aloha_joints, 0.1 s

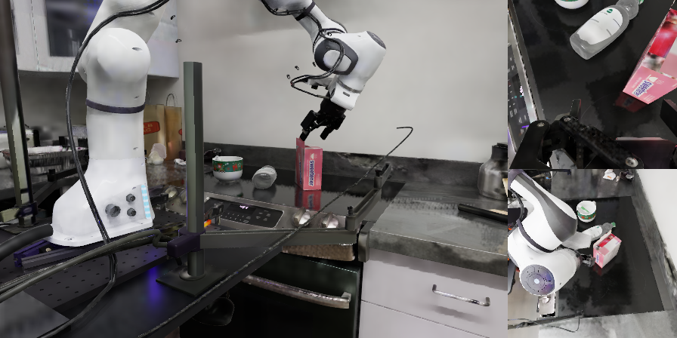R joints -23 25 -12 -107 45 112 51, 563 -210 189, 20 58 -79, 93 -36 -2, 88. Camera -444 -625 295, 83 52 -19, 53 -85 0
[-0.399, 0.434, -0.207, -1.865, 0.793, 1.961, 0.895, 1.00]

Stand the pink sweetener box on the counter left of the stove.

[-0.394, 0.440, -0.170, -1.975, 1.088, 2.196, 0.967, 1.00]
